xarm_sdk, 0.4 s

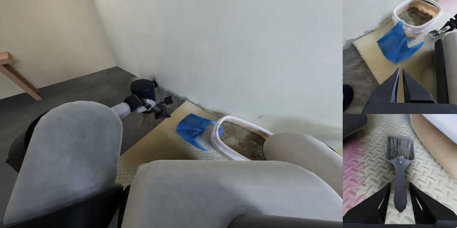R 129 -422 21, 65 41 -64, 55 -83 2, 44. L 480 68 301, 13 -69 -71, -98 -18 0, 9. Base. Camera 64 59 753, 69 -1 -72, 0 -100 1
right.set_servo_cartesian([129.3, -422.0, 20.7, 178.2, -49.8, 34.8])
right.set_gripper_position(413)
left.set_servo_cartesian([479.7, 67.7, 301.3, -179.7, -45.0, -79.7])
left.set_gripper_position(82)
base.move(0.0, 0.0, 0.0)

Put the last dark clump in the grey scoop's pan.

right.set_servo_cartesian([117.1, -422.7, 39.4, 179.1, -49.5, 33.9])
right.set_gripper_position(425)
left.set_servo_cartesian([479.7, 67.8, 301.4, -179.7, -44.9, -79.7])
left.set_gripper_position(76)
